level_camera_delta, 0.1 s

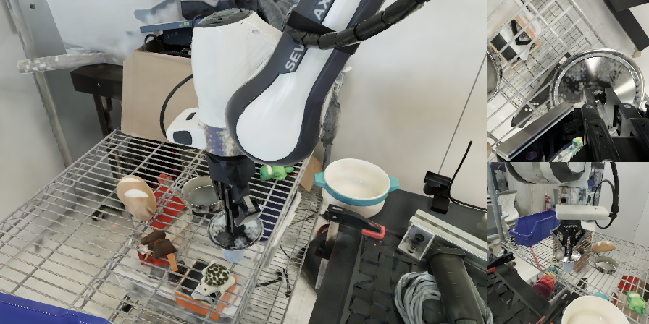R -15 474 450, 2 100 -1, 47 -2 -88, 17. Camera 564, 0 61 80, 100 0 0

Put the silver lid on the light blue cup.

R496504501500500502483
